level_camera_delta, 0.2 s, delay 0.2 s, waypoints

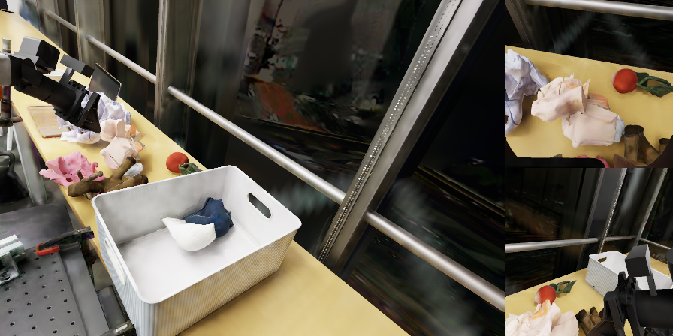R -388 375 717, 45 55 71, 85 0 -53, 59. Camera 560, 11 49 87, 97 -22 0

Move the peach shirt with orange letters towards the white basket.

R498534516500508499499
